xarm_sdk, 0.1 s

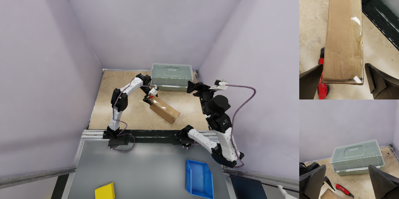R 215 -262 482, 100 1 6, 3 -95 -31, 90. L 270 -31 158, -53 -69 -50, -80 61 1, 90. Camera -160 20 978, 47 -1 -88, 0 -100 2
right.set_servo_cartesian([214.7, -262.1, 482.1, -78.6, -71.7, -100.3])
right.set_gripper_position(850)
left.set_servo_cartesian([270.0, -31.0, 157.6, 178.5, -60.0, -125.9])
left.set_gripper_position(850)

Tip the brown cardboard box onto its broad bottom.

right.set_servo_cartesian([214.7, -262.1, 482.2, -78.5, -71.6, -100.4])
left.set_servo_cartesian([269.9, -30.5, 158.6, 178.9, -59.5, -126.4])
